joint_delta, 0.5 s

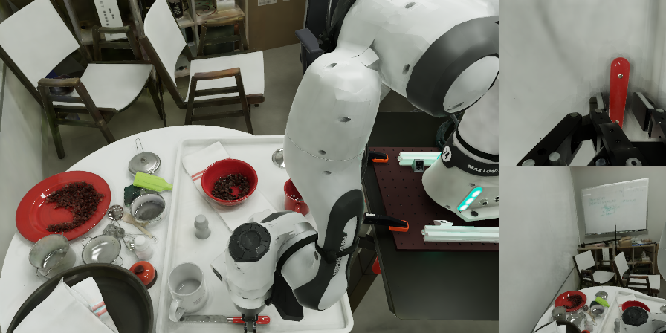R joints 26 56 1 -117 -5 173 30, 466 243 20, 0 0 -100, -2 100 0, 30. Camera 458 556 889, 2 -67 -74, -100 -3 0

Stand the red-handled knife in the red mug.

R500497500497500500500497
